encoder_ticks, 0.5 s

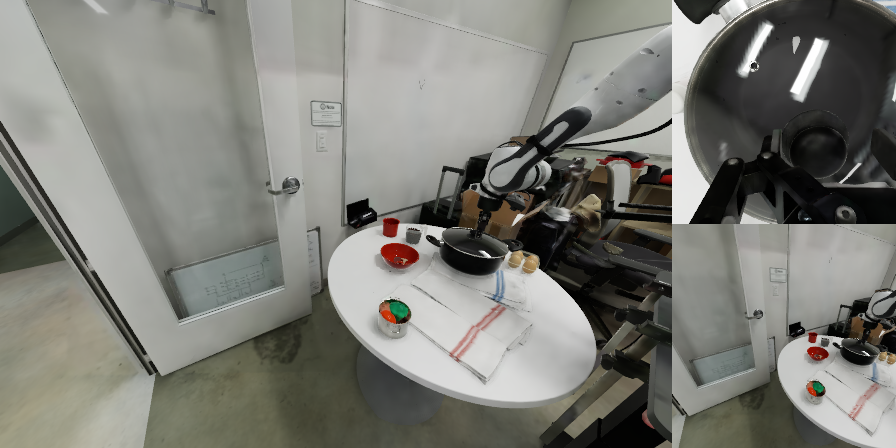R joints -18 50 0 -100 0 149 -36, 613 -198 149, -2 1 -100, -30 95 1, 70. Camera 345 728 577, 72 -53 -45, -59 -81 1
1843,2616,2047,908,2046,3743,1637,70

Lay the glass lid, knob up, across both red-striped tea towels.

1839,2637,2050,936,2047,3748,1634,25
